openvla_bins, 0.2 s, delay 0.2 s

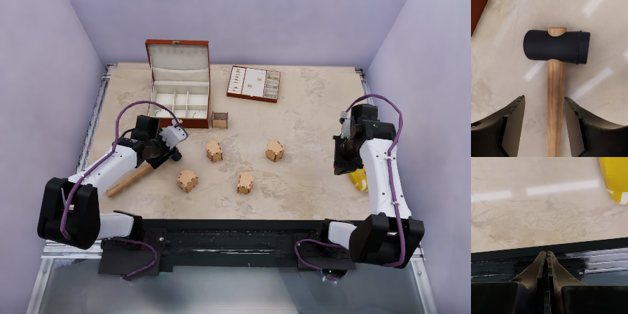R 312 39 893, 1 24 97, 99 12 -4, 2. L -271 -11 1015, 13 -5 99, 61 79 -3, 45. Camera 960, 2 -47 -88

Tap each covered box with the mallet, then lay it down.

128 128 128 128 128 128 5 127 133 135 127 128 128 135
